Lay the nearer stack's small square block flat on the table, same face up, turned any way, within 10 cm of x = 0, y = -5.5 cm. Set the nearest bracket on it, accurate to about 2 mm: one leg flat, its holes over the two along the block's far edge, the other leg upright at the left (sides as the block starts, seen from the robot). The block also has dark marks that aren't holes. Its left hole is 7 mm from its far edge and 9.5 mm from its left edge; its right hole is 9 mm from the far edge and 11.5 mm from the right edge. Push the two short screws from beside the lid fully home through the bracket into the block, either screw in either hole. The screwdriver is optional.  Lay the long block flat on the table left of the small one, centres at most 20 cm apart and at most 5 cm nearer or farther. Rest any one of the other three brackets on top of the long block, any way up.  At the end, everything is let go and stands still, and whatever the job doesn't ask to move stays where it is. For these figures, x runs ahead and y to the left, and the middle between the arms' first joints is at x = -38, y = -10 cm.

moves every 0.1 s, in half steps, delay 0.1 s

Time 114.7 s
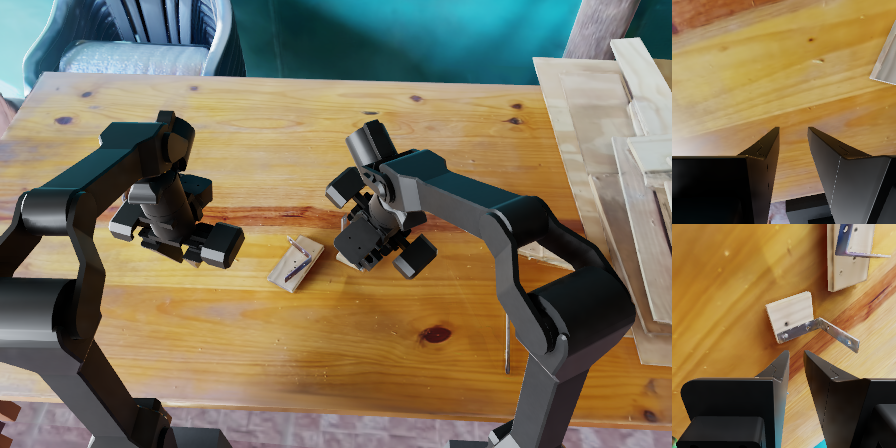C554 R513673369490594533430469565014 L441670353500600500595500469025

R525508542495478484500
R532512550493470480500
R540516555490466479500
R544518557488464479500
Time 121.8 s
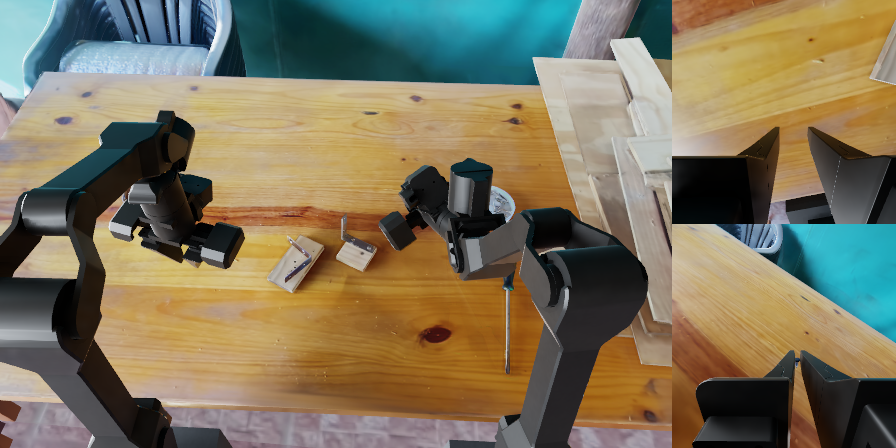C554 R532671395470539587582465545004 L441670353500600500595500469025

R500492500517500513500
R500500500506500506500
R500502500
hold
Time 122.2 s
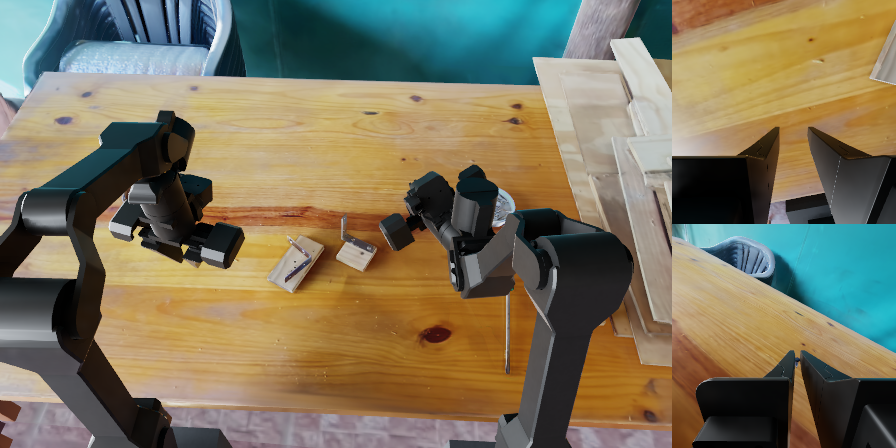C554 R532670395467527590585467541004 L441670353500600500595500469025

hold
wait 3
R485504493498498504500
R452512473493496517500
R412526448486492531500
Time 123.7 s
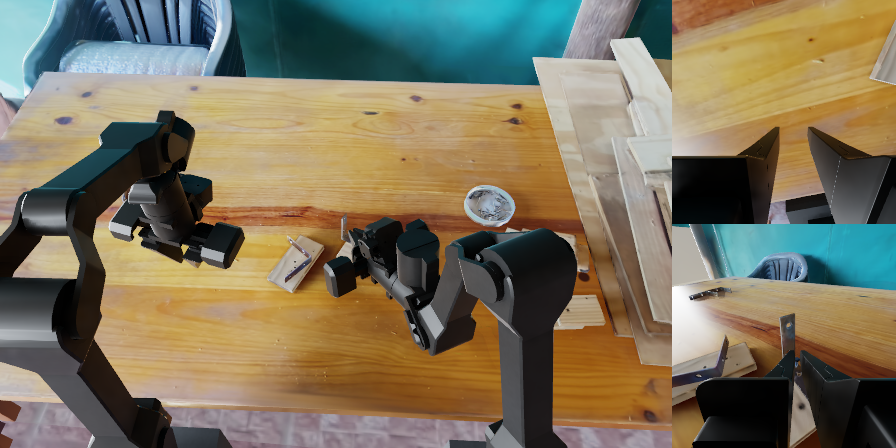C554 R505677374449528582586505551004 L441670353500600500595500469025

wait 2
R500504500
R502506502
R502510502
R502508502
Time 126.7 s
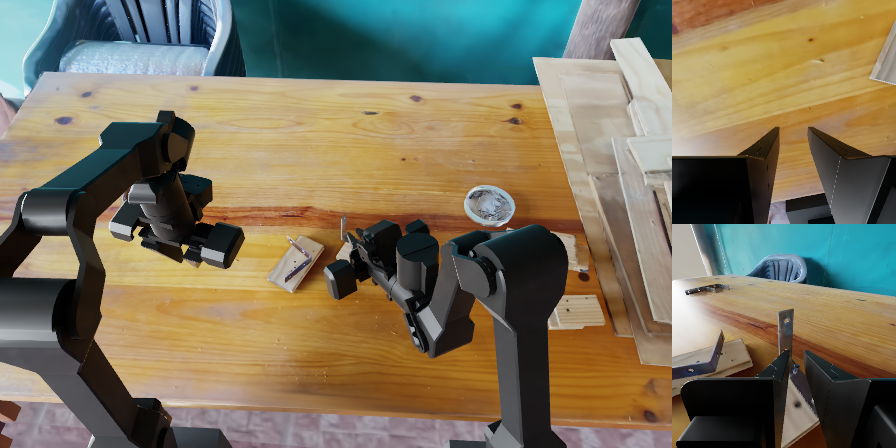C554 R505678375450526583586500551014 L441670353500600500595500469025

hold
hold
R502502500498500500486
R502500500500500500486
R500502500
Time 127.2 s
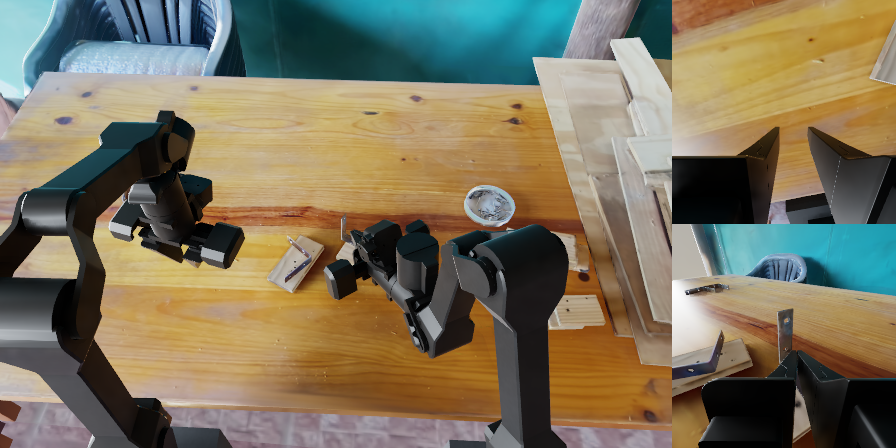C554 R505679375451527583586500551000 L441670353500600500595500469025

R500506500
R500510500
R500510502
R500508502
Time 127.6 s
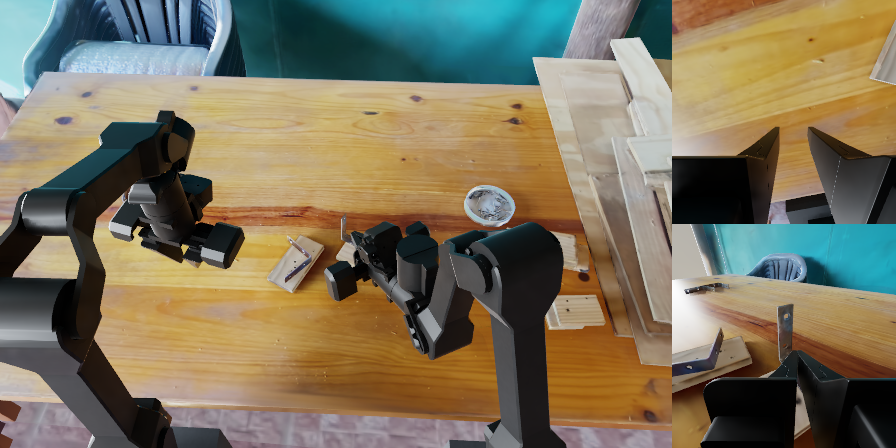C554 R505680375450526583586500551000 L441670353500600500595500469025

R500508500
R502508500
R500504500
hold
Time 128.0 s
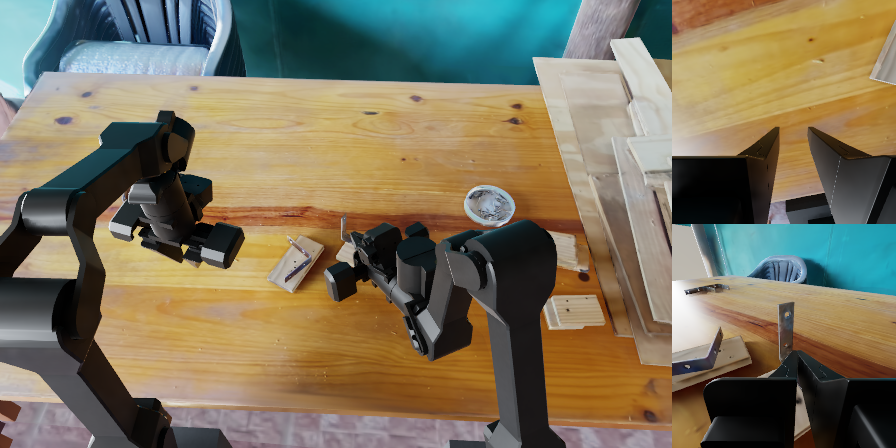C554 R505680375450525583586500551000 L441670353500600500595500469025

R502504500
R502504500
R502504500
hold
R500504500
R500506500
R500504500
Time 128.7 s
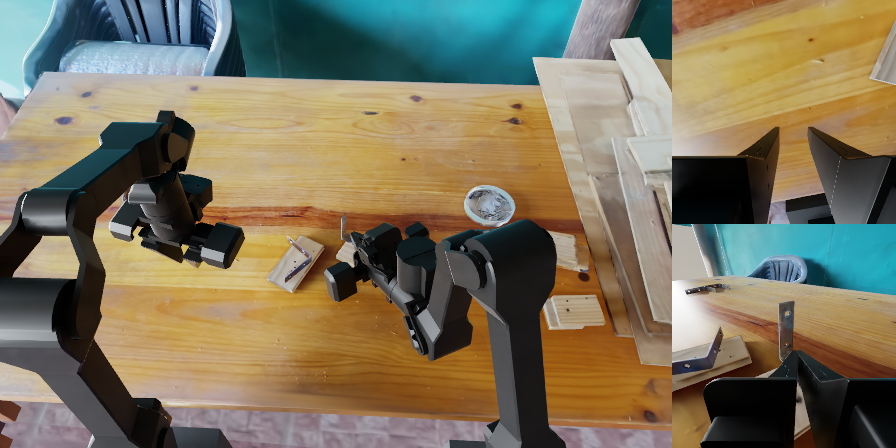C554 R505680375450525583586500552000 L441670353500600500595500469025

R500504500
hold
hold
R500492500
R500484500
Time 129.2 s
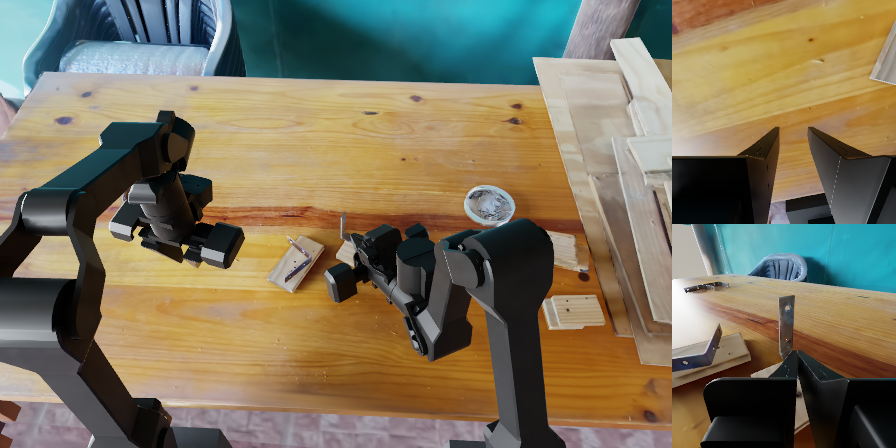C554 R505681375450526583586500552000 L441670353500600500595500469025

R500488500
R500492500
hold
hold
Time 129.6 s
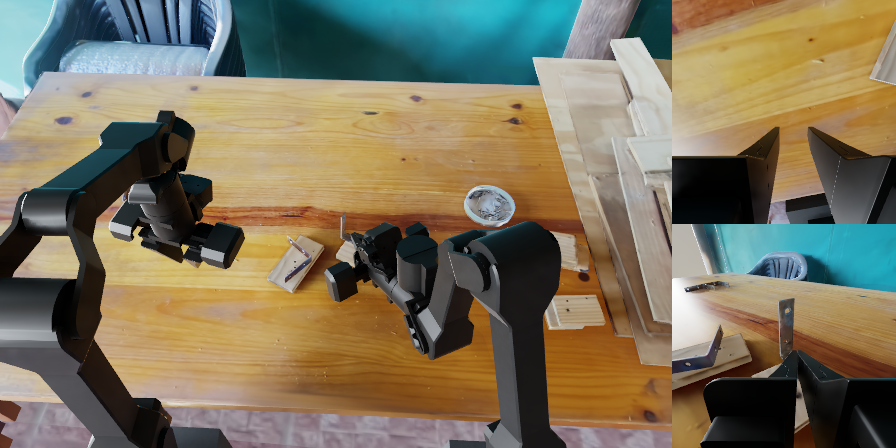C554 R505680375450527582586501552000 L441670353500600500595500469025

R498496502
R498496502
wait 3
R506490494
R516472477
R531454452
R539448433
R540454423
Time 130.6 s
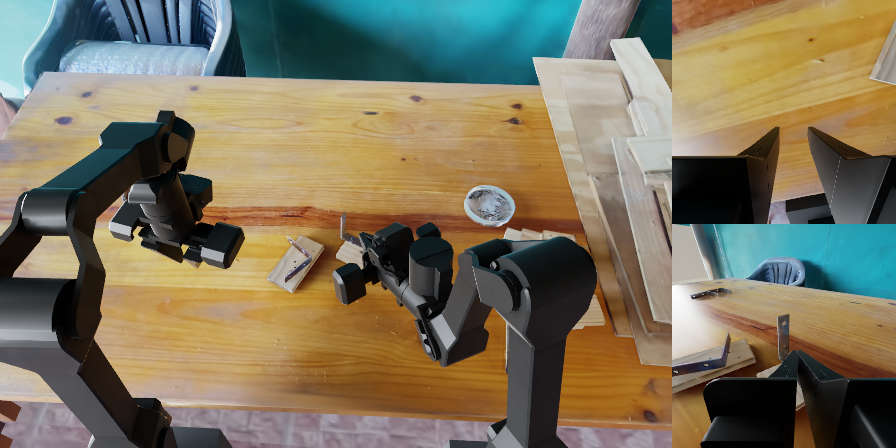C554 R511672367451526583586501551000 L441670353500600500595500469025

R535470429
R523484452
R511494479
R502498496
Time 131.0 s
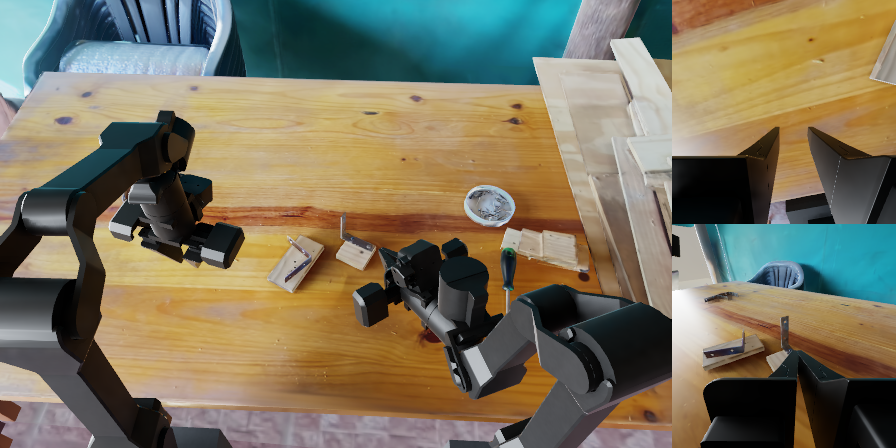C554 R516667357451526583586501551000 L441670353500600500595500469025

hold
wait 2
R500500500498500500540
R500500500498500500540
R500500500500500500531
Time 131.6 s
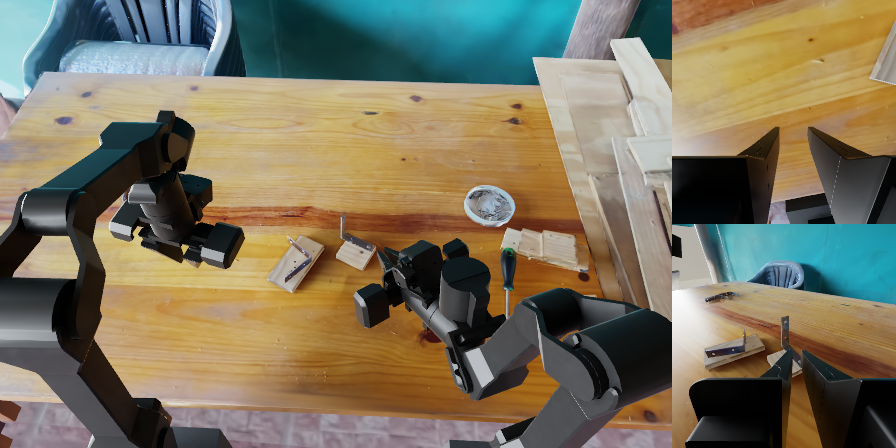C554 R516667357451527583586501551019 L441670353500600500595500469025

R500498500500500500510
hold
hold
hold
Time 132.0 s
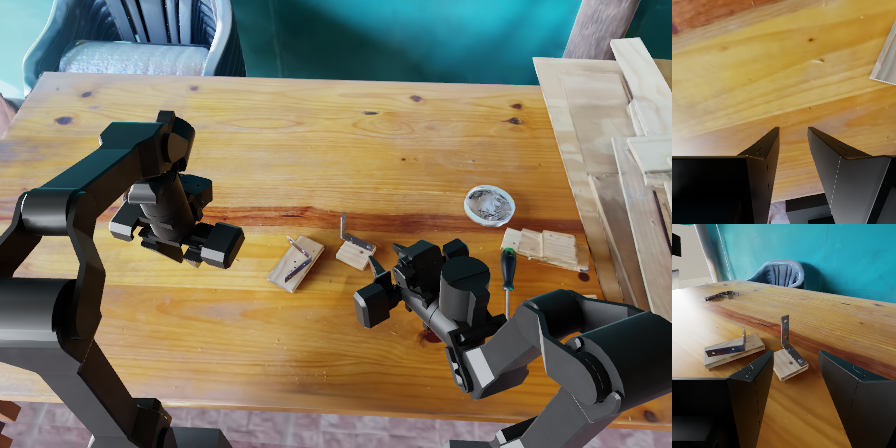C554 R516667357451527583586501551041 L441670353500600500595500469025

hold
hold
hold
hold
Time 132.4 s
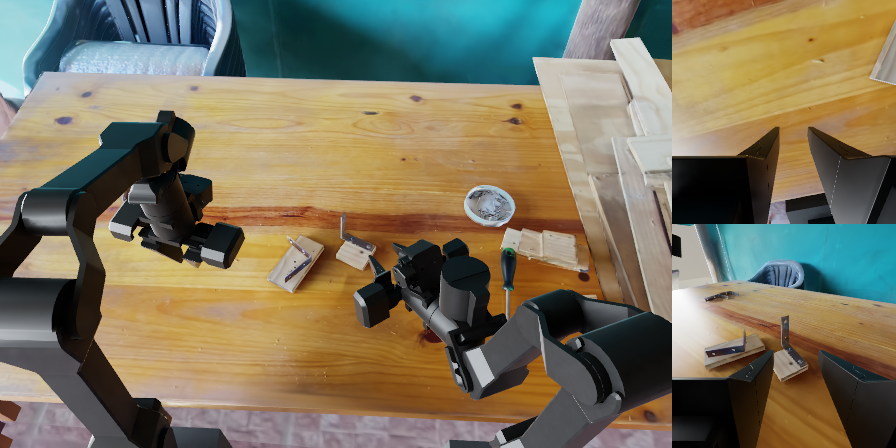C554 R516667357451527583586501551041 L441670353500600500595500469025

hold
hold
hold
hold
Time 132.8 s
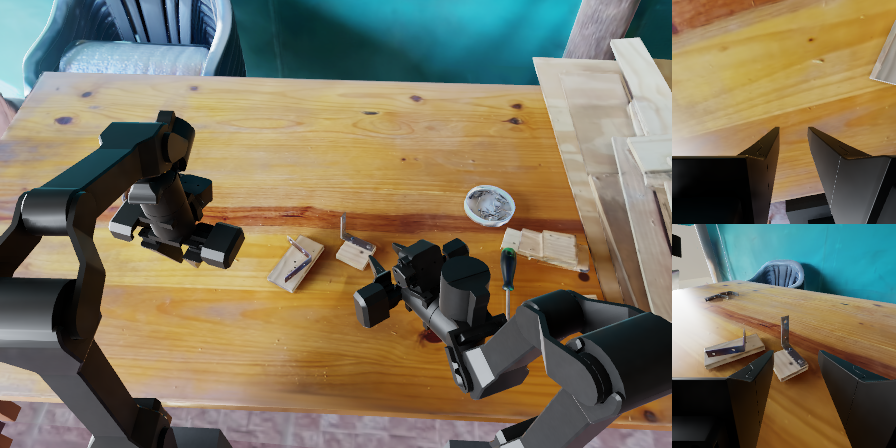C554 R516667357451527583586501551041 L441670353500600500595500469025

hold
hold
hold
hold
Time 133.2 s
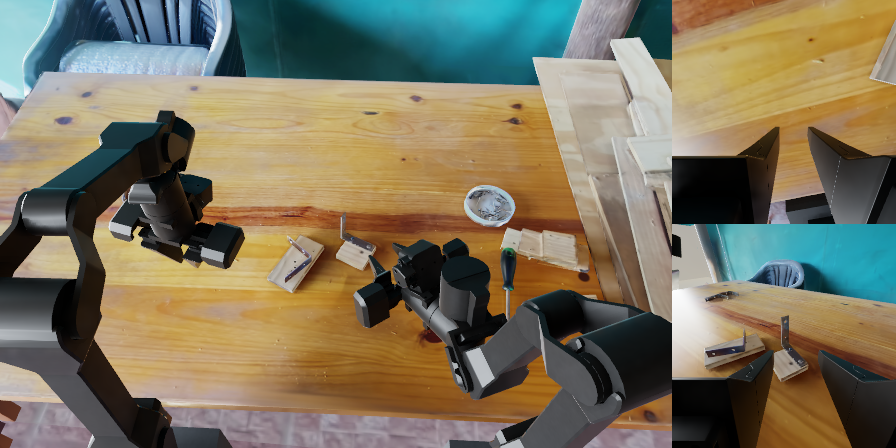C554 R516667357451527583586501551041 L441670353500600500595500469025

done
